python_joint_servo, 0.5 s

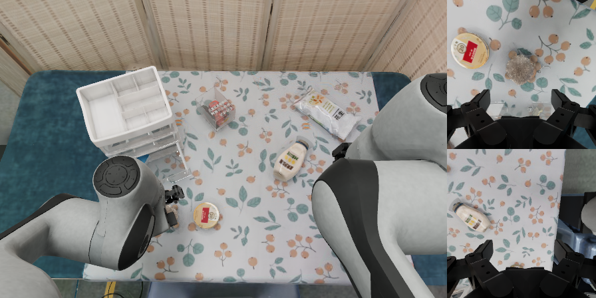R joints -1 -40 -1 -154 0 112 45, 323 -257 306, -3 1 -100, -100 2 3, 85. L joints 8 -14 -29 -164 -7 156 101, 358 140 126, 9 3 -100, -33 94 0, 85. Camera 180 -33 863, 41 0 -91, -4 -100 -1
right.servo_j([-0.014, -0.706, -0.012, -2.691, -0.003, 1.955, 0.784])
right.gripper.move(0.085)
left.servo_j([0.138, -0.245, -0.510, -2.863, -0.124, 2.721, 1.761])
left.gripper.move(0.085)

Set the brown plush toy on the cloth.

finish()
